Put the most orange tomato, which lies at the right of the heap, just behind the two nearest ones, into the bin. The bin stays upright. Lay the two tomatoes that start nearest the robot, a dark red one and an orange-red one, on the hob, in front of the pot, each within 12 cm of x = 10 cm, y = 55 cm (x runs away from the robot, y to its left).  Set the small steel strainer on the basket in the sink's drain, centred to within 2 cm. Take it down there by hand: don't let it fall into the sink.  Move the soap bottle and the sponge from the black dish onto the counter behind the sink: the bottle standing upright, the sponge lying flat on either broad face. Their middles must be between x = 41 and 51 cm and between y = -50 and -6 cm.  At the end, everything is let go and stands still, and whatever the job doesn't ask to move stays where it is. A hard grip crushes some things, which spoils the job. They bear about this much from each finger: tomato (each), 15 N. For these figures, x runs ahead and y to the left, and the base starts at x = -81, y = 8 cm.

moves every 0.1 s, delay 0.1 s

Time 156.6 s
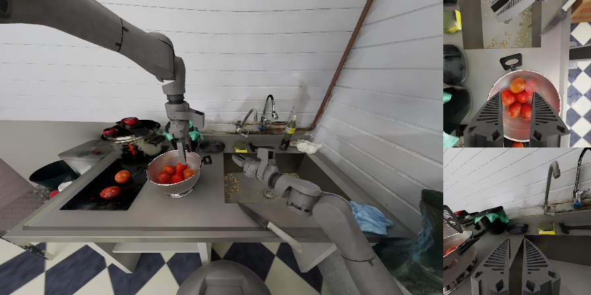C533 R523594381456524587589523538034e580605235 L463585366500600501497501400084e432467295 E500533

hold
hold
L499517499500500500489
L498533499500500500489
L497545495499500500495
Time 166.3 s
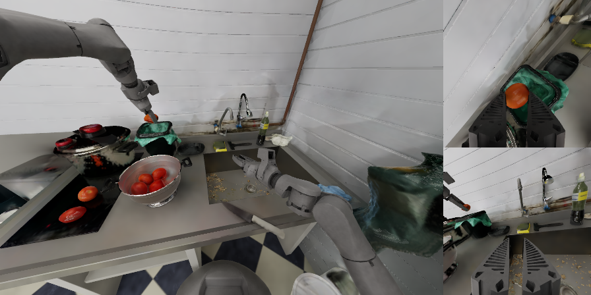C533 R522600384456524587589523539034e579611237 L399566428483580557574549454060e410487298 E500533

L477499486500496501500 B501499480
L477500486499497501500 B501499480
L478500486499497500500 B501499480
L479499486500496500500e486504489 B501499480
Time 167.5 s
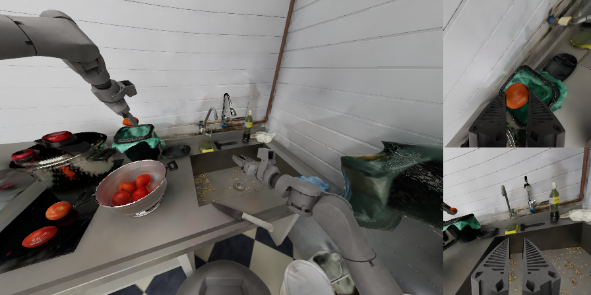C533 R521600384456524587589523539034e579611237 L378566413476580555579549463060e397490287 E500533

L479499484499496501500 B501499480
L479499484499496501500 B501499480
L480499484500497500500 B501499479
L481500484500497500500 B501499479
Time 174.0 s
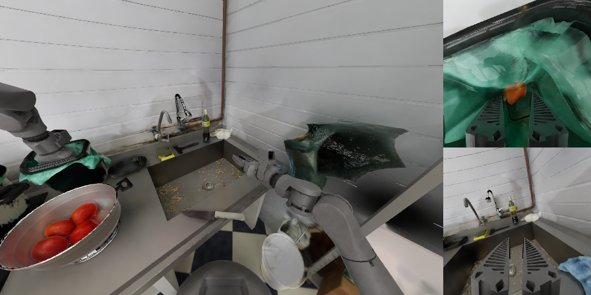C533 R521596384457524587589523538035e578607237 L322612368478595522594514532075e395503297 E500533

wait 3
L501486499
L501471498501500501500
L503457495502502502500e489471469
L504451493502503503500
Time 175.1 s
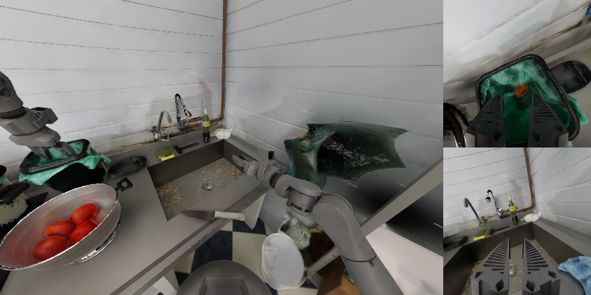C533 R521596384457524587589523538035e578607237 L323584365470591528594524523075e389489276 E500533

L521436490501517511500
L525437486499521512500
L518458493500513507500
L508475502502504502500
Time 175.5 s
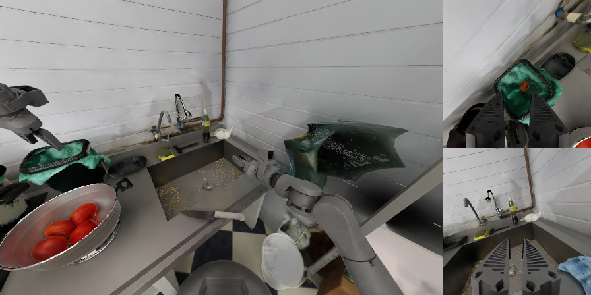C533 R521596384457524587589523538035e578607237 L330563359463586535592539500075e387483258 E500533

L500495499
L499498498
hold
hold
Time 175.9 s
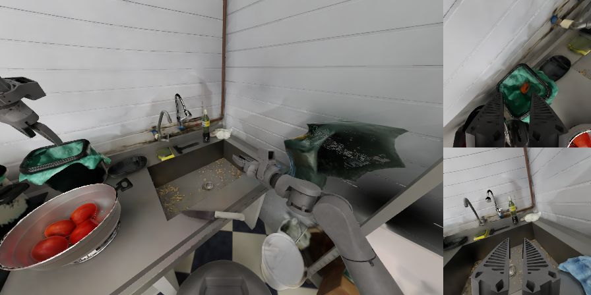C533 R521596384457524587589523538035e578607237 L331559360463586536592540498075e387481255 E500533

hold
hold
hold
hold
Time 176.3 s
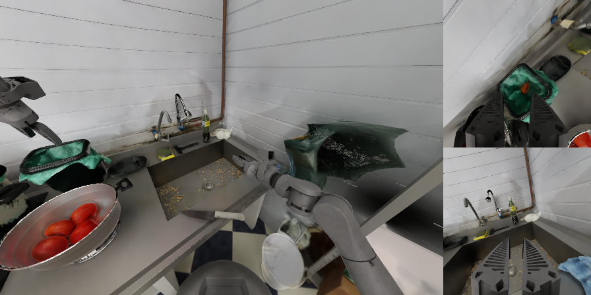C533 R521596384457524587589523538035e578607237 L331559360463586536592540499075e387481255 E500533

hold
hold
hold
hold
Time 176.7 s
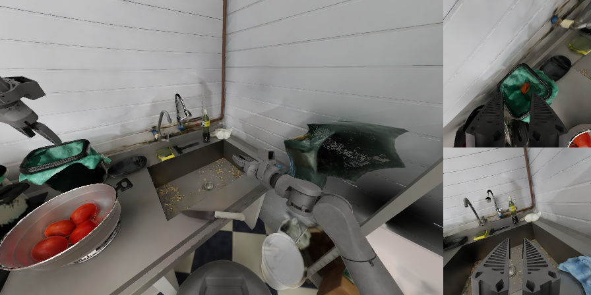C533 R521596384457524587589523538035e578607237 L331559360463586536592540499075e387481255 E500533

hold
hold
hold
hold
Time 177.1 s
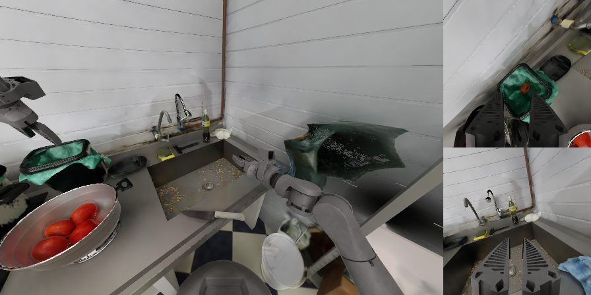C533 R521596384457524587589523538035e578607237 L331559360463586536592540499075e387481255 E500533

done
